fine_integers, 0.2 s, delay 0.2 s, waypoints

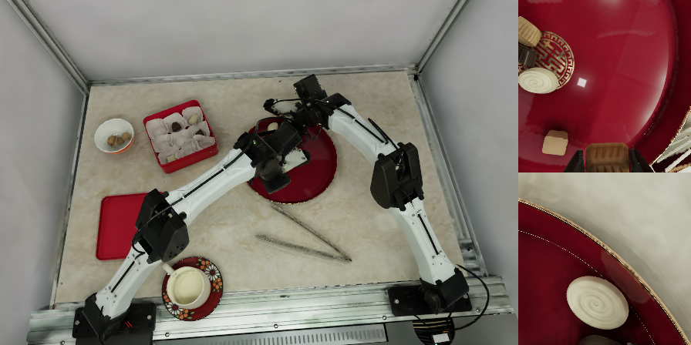R 530 -71 21, 25 49 -84, 89 -45 0, 26. L 336 -33 71, 11 -24 -96, -93 -38 -1, 31. Camera -10 37 927, 40 -2 -92, -6 -100 0
52960,-7076,2127,-23440,-14436,-7010,2628,33555,-3298,7143,24725,-16627,3401,3059

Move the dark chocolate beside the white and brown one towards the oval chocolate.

52827,-7143,1886,-23448,-14425,-7037,2350,39850,1326,11143,24327,-17012,3468,2680
